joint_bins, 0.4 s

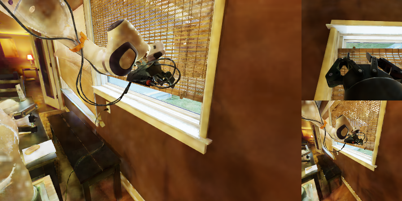R joints -4 -17 -1 -142 -3 172 3, 601 -45 238, 74 -5 -67, 6 100 -1, 69. Camera 66 -483 386, 66 68 -31, 72 -70 1

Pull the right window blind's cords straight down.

135 161 120 159 143 130 112 141
